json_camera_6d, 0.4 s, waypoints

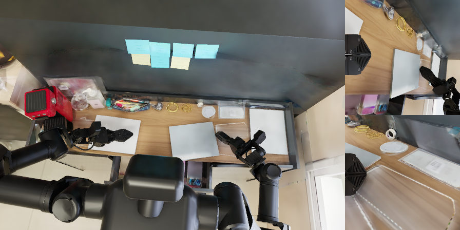R 242 103 1243, -50 -34 80, 40 73 56, 0. L -209 98 1158, 83 -2 55, 24 91 -33, 0. Camera 1214, 2 -34 -94
{"right": {"position": [0.242, 0.103, 1.243], "rotation": [0.768, -0.598, 0.229, 0.398, 0.725, 0.562], "gripper": 0.000}, "left": {"position": [-0.209, 0.098, 1.158], "rotation": [0.499, -0.405, -0.766, 0.236, 0.914, -0.329], "gripper": 0.000}}

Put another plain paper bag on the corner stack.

{"right": {"position": [0.222, 0.115, 1.240], "rotation": [0.723, -0.647, 0.244, 0.428, 0.696, 0.576], "gripper": 0.000}, "left": {"position": [-0.209, 0.098, 1.158], "rotation": [0.500, -0.403, -0.767, 0.235, 0.915, -0.328], "gripper": 0.000}}
